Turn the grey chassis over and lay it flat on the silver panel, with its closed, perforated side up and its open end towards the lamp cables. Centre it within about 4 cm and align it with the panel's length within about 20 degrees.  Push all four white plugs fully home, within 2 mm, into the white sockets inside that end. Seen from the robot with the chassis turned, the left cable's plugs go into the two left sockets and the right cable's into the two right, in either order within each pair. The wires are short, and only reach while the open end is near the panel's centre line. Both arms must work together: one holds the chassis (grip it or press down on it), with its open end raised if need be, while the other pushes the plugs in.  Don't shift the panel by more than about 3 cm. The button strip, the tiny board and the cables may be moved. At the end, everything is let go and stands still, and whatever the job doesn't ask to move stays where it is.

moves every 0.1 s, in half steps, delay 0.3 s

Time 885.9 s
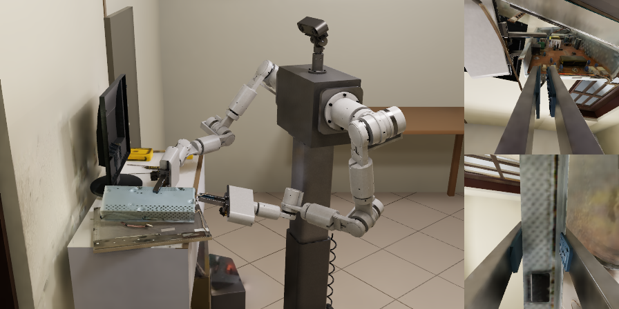C520 R436693675477524406494596526030e495683806 L473695679404473490502530405006e605706647 E500530

L495500496e503500503
L494500498e503500505
hold
L496500499500502500500
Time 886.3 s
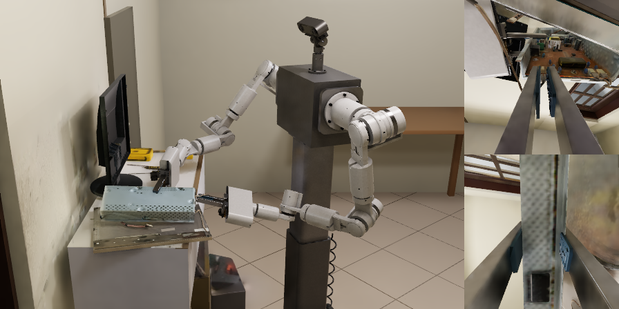C520 R436693675477524406494596526030e495683806 L472696678404472491501530405006e605706647 E500530

L494500498
L494498498
L494498498500502500500
L496500499
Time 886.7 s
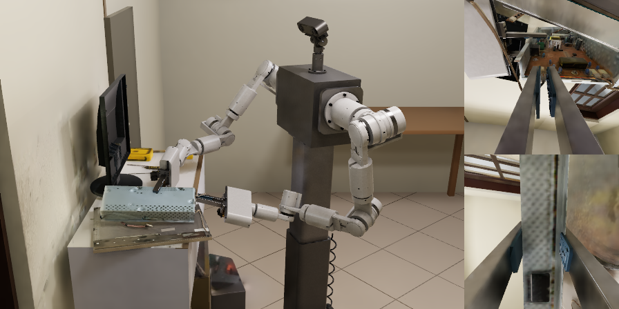C520 R436693675477524406494596526030e495683806 L471695678404472491500530405006e604706648 E500530

L496500499
L494498498499502502500
L496498499
Le506500506
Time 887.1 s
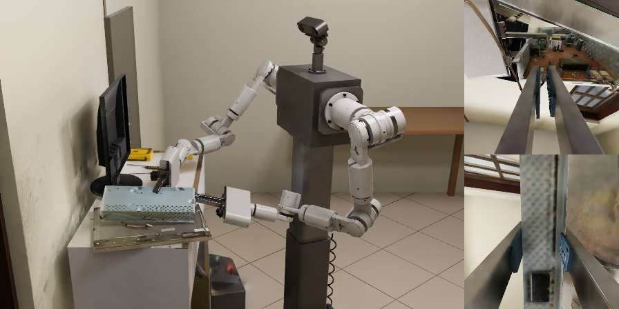C520 R436693675477524406494596526030e495683806 L470695678404472492499530405006e604706647 E500530

Le508500507
hold
hold
hold
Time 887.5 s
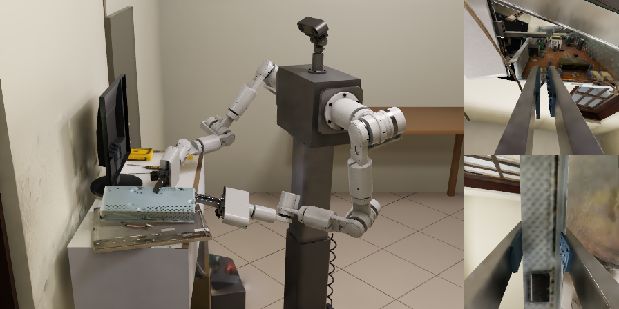C520 R436693675477524406494596526030e495683806 L469695677404471493498529404006e603706646 E500530

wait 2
L499500502
L497498503
L495498503
L494498500
L494500500
hold
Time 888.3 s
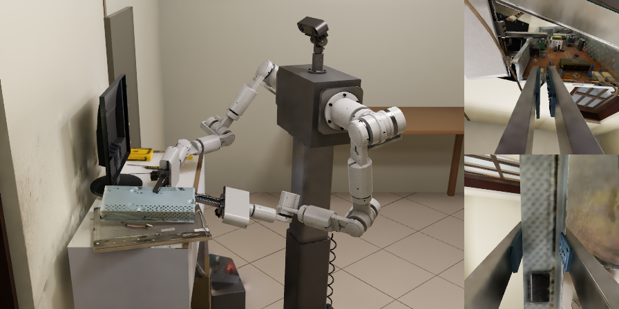C520 R436693675477524406494596526030e495683806 L469695678404471493498530405006e603706647 E500530

L498500499
L498500499
hold
hold
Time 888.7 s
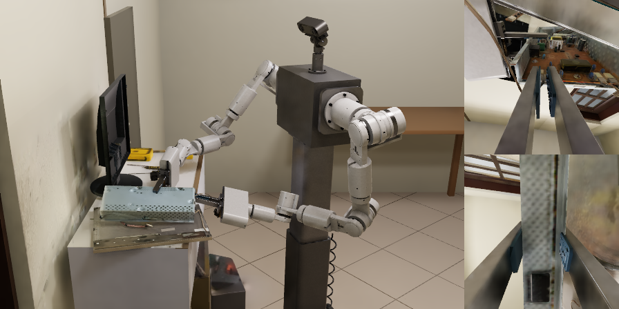C520 R435693675477524406494596526030e495683806 L468695678404471493498529404006e602706647 E500530

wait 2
L498500499
L496500499
L494500498
L494500498
hold
L496500501
L494500500
L496500499
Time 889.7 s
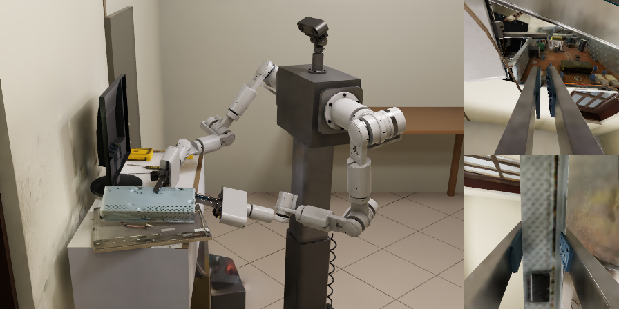C520 R436693675477524406494596526030e495683806 L467695677404471494498529404006e601706647 E500530

L498500499
L497500501
hold
hold
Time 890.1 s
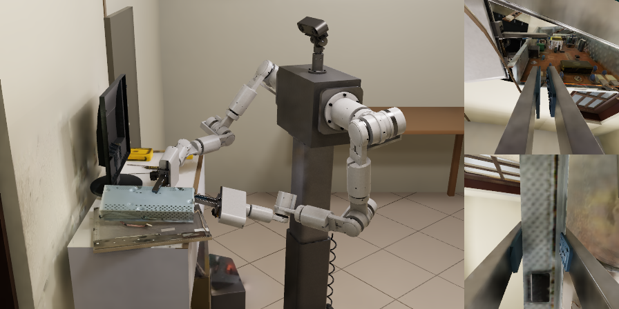C520 R435693676476524406494596526030e495683806 L466695677404471493498529404006e601706647 E500530

hold
hold
L498500499501500498514
hold
L500500500500500500496
L500500500500500500493
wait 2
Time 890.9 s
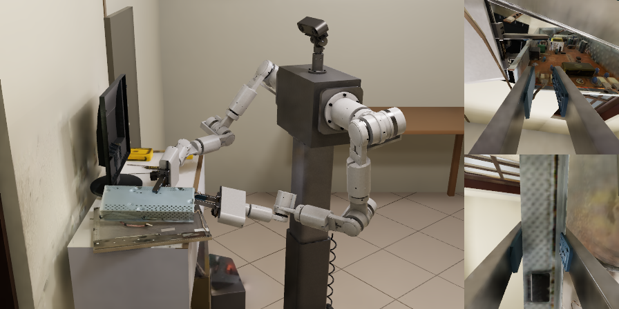C520 R435693676477524406494596526030e495683806 L466695678404472494498530404017e601706648 E500530

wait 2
L502500501
L504504501
L504506501
L502504501
L502504501
L504504501
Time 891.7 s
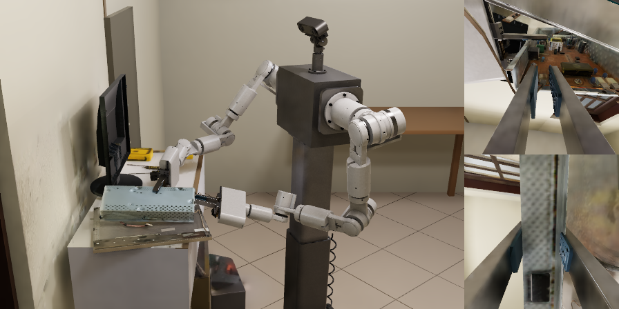C520 R435693675477524406494596526030e495683806 L466695677404472493498530405012e601706648 E500530

L503506503
L501506503
hold
hold
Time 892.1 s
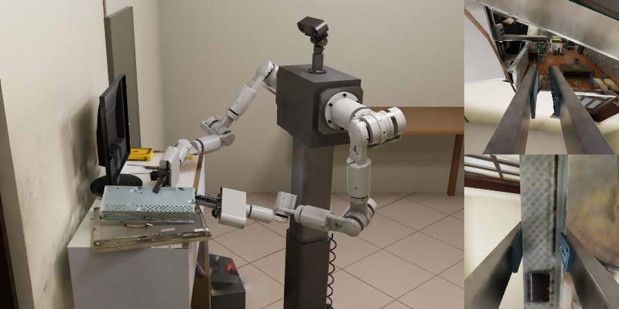C520 R435693675477524406494596526030e495683806 L466696678404472493498530405012e601706648 E500530

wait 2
L508504501
L518506502
L522510503474490496500
L523514501449482489500
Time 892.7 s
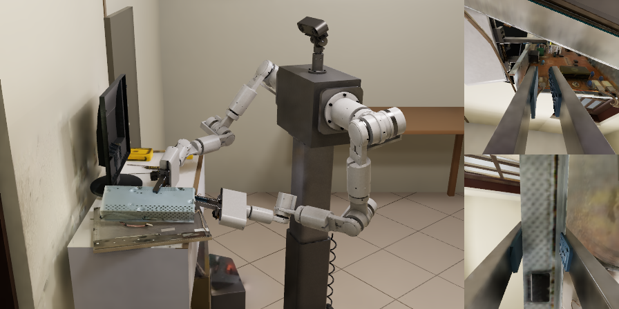C520 R435693675477524406494596526030e495683806 L467697678404472493498530405012e601706648 E500530

R499500497501498498490 L516514501434478484500
R497500495501496498490 L511510499424474481500
R497498491501492498490 L505506497425476479500
R496500488499488496490 L503506497423478477500
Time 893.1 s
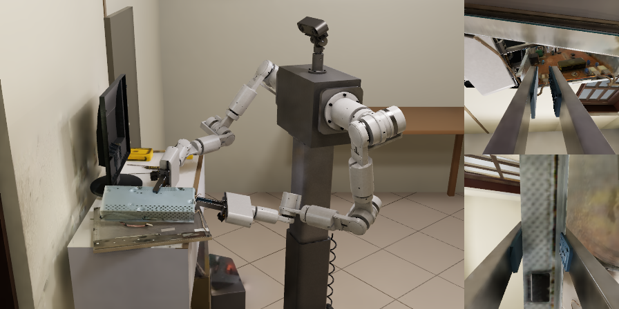C520 R435693675477524406494596526030e495683806 L471699679404474492505510401012e606706650 E500530

R495498490499490496490 L503504499424480475500e525480559
R496498492501492496490 L501504498425480473500e520476561
R499498497 L499502496425484473500
L499500497423488470500
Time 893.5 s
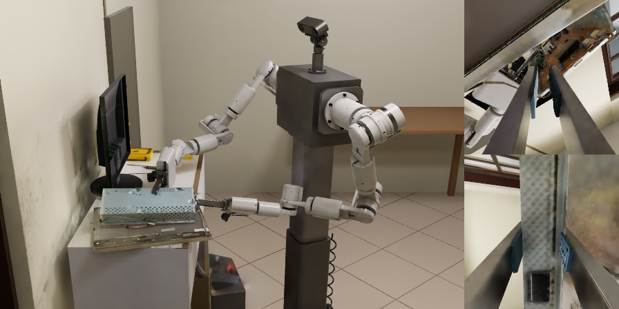C520 R435693674483525405495596526030e493679802 L472700678402484487520441421012e615702666 E500530

L496500499425492471500
L495502503420496467500
L491498501418500468500e488508485
L487498500414504467500e480510478
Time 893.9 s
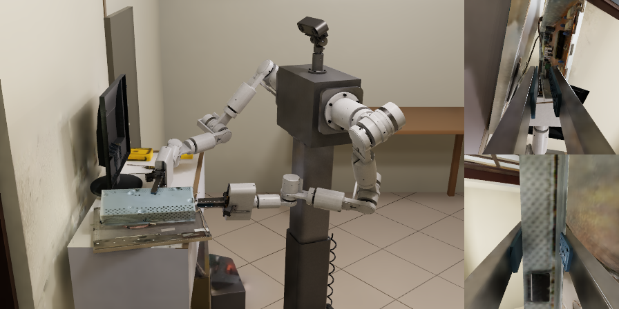C520 R434693673486525404495596526030e491677800 L472700677402495481510405472012e617699674 E500530

L484500503410510466500
L482500504410514466500
L479500506409518470500e433528410
L477500505410520472500e419526395
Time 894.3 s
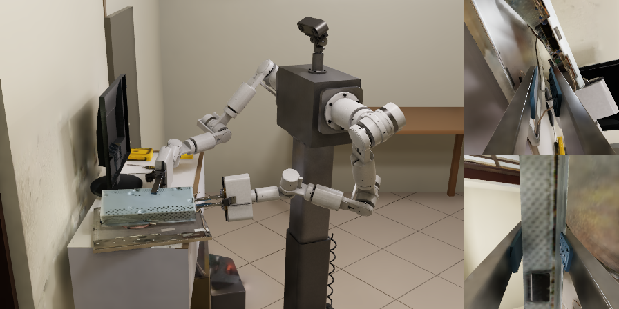C520 R434693673487525404495596526030e491677800 L470700677402506481489405529012e613701670 E500530

L480498502420526480500
L485502501423532485500
L480502504427536490500
L478504503429540493500
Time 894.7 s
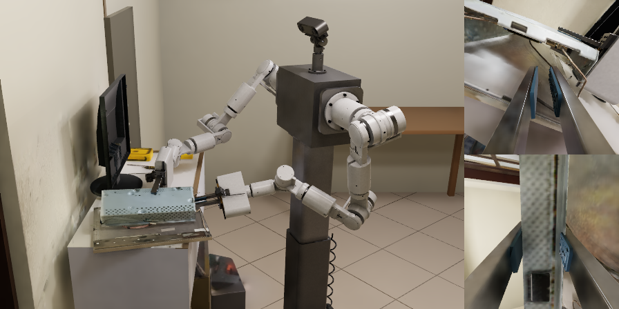C520 R435693673487525404495596526030e491677800 L466700678402516488481449584012e601705654 E500530

L485510499461522497500
L491516497494504500500e509502503
L496512501e517506518
hold
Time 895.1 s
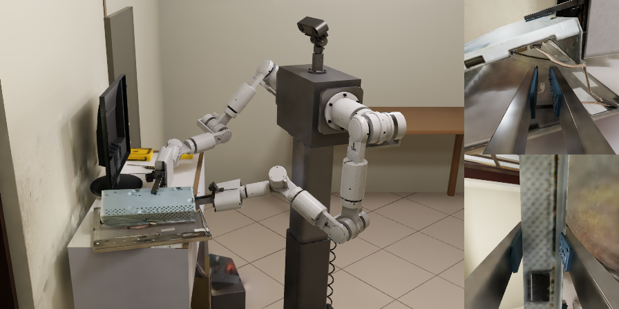C520 R435693673487525404495596526030e491677800 L463701679402521503502497600012e588703631 E500530

hold
hold
L499502502
L499504502500502500500
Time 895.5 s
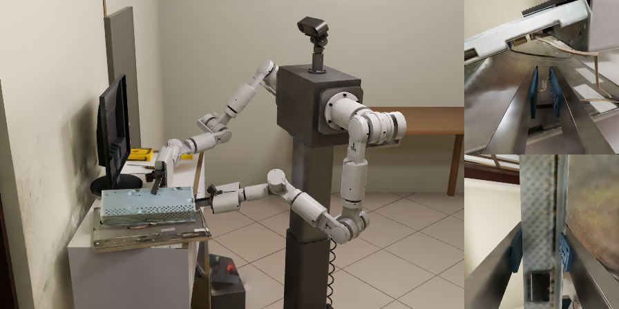C520 R435693673487525404495596526030e491677800 L461703678402521505505500600012e589704631 E500530

L498504499
L497506501500504500500
L499506502e513504506
L500504500e515506513
hold
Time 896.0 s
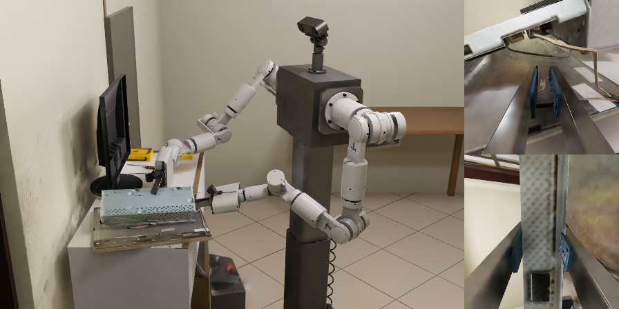C520 R435693673487525404495596526030e491677800 L461704679402521506506500600012e589704631 E500530

hold
hold
hold
hold
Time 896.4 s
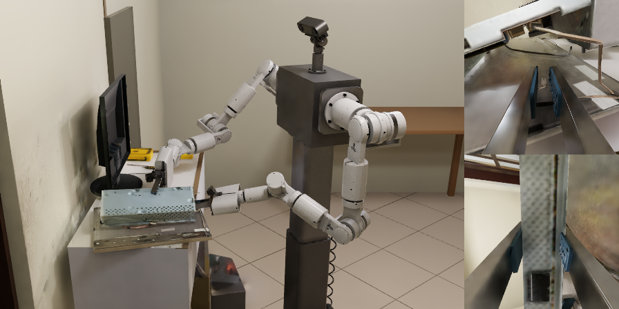C520 R435693673487525404495596526030e491677800 L461704679402521507507500600012e590704631 E500530

L497502501
L496504501
L498506499
L500506500
L500506500
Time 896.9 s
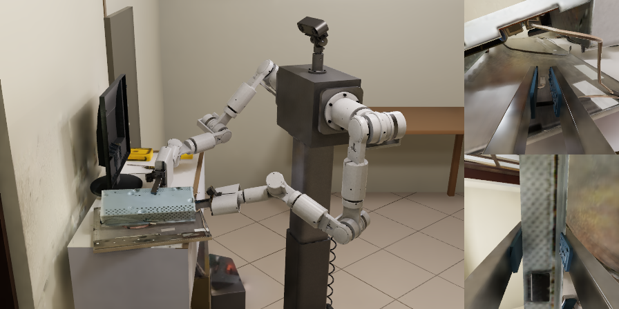C520 R435693673487525404495596526030e491677800 L461705679402521507507500600012e590704631 E500530

L500506500
L500506500
L500506500e513504513
Le511504512
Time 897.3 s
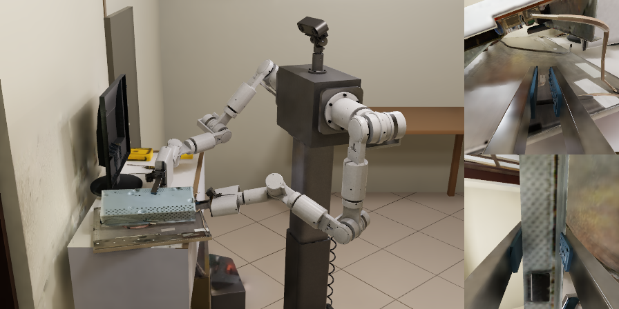C520 R435693673487525404495596526030e491677800 L461706679402521507507500600012e590704631 E500530

hold
hold
hold
L500498500
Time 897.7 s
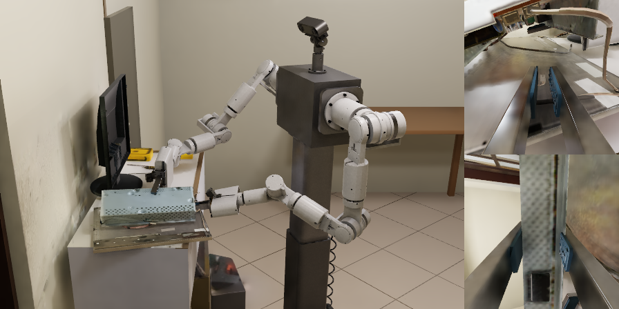C520 R435693673487525404495596526030e491677800 L460706679402520507507500600012e592704633 E500530

L500496500
L500492500
L502488501
L502496501
L500504500
L500504500
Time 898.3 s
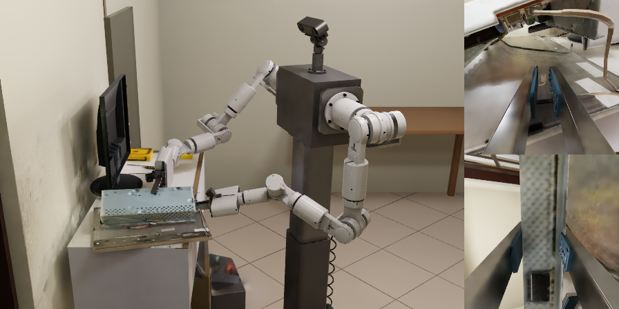C520 R435693673487525404495596526030e491677800 L461706679402521507507500600012e592704633 E500530

L500504500
L500504500
L500504500
hold
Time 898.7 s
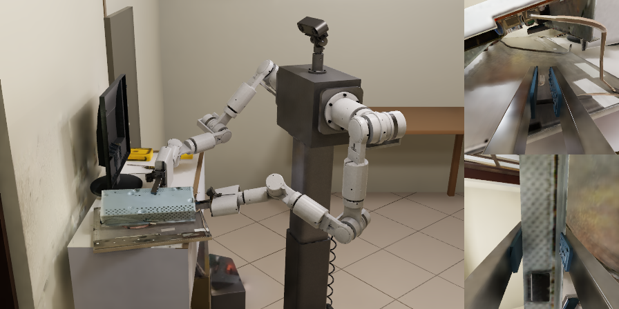C520 R435693673487525404495596526030e491677800 L461706679402521507507500600012e592704633 E500530

hold
hold
hold
L499500497500502500495
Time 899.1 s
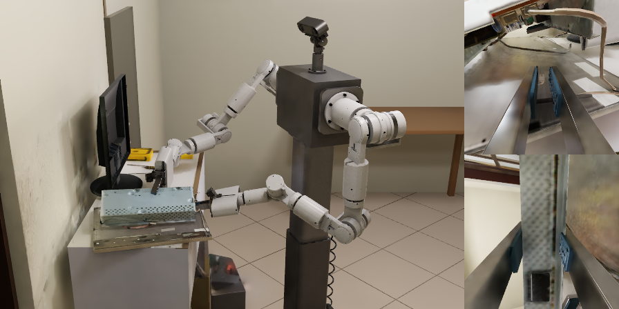C520 R435693673487525404495596526030e491677800 L461706679402520507507500600012e592704633 E500530

L501500498500502500495
L500500500500500500495
L500500500500500500495
L500500500500500500495
L500500500500500500495
L500500500500500500495
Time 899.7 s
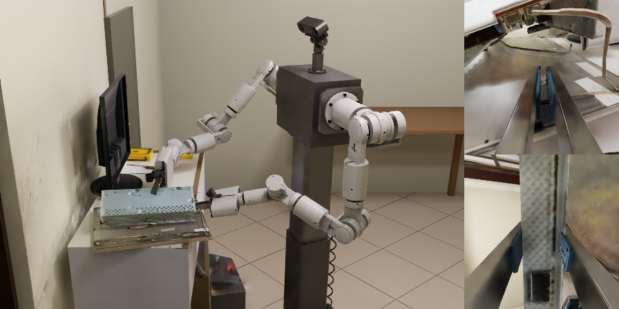C520 R435693673487525404495596526030e491677800 L461706679402520507508500600006e592704632 E500530

L500498500500500500507
L500494500
L502490501
L502486501
L502488501
L502492501
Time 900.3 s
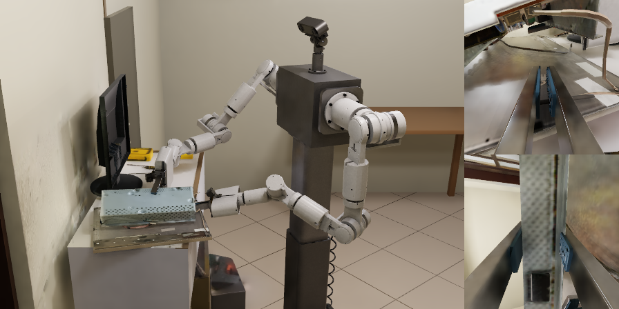C520 R435693673487525404495596526030e491677800 L461706679402521507507500600007e592704632 E500530

L502496501
Le506502508
Le506502508
hold
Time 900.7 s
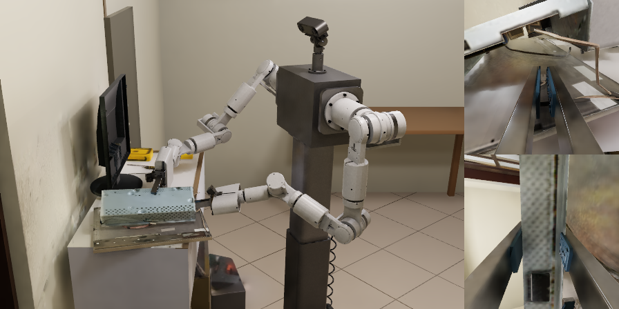C520 R435693673487525404495596526030e491677800 L461704679402521507507499600006e591704632 E500530

hold
hold
L505498497510490501500
L510496495522480503500
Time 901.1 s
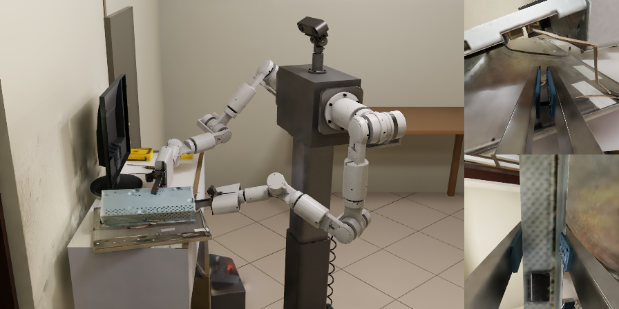C520 R435693673487525404495596526030e491677800 L462704679402521507507500600006e593705635 E500530

L520494492541466510500
L528494491558456515500
L531496489565466520500e558486597
L527496488568478523500e536490537
L520496490564490528500
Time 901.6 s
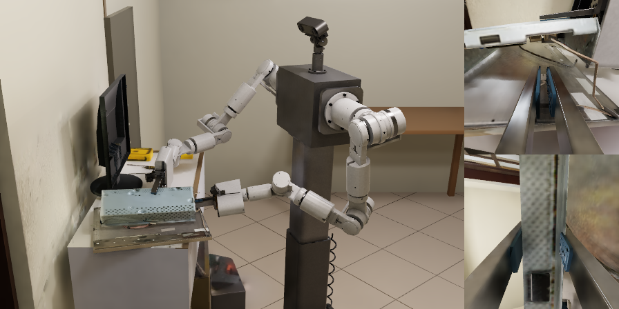C520 R434693673487525404495596526030e491677800 L464702677401515492489474596006e602705651 E500530

L518500491566496530500
L515500492568502531500e509512454
L515500494568506531500e491520427
L510500495568508529500
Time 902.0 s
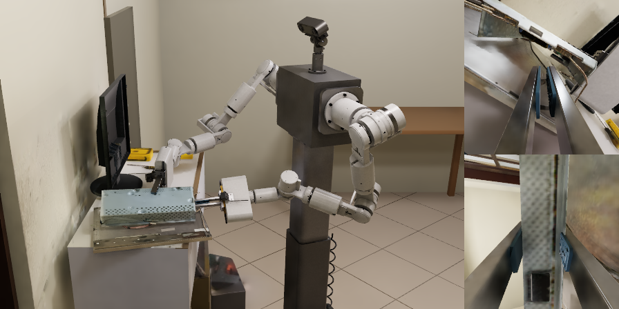C520 R435693673487525404495596526030e491677800 L469701676402505483485430570006e612703665 E500530

L510498495569510527500
L508496496568510523500
L505498497570512519500
L504496499573514516500
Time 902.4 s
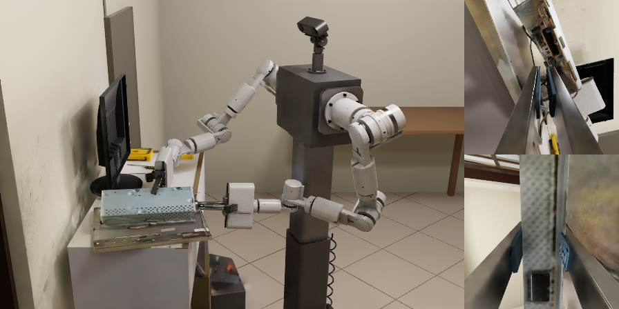C520 R435693673487525404495596526030e491677800 L472701674402492485505402521006e612705655 E500530

L504496499573514514500
L504496501571514513500e504500499
L504494501571514513500e506500506
L503494503573516514500
